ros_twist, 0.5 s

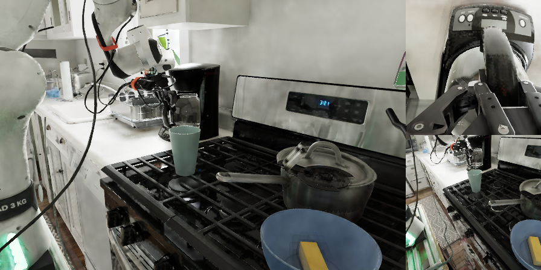R 640 419 138, 42 5 -90, -10 100 1, 30. Camera -10 -605 379, 60 75 -28, 78 -63 0

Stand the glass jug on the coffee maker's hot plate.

twist: {linear: {x: 0.000, y: 0.000, z: 0.000}, angular: {x: 0.00, y: 0.00, z: 0.00}}
gripper: {position: 0.000}
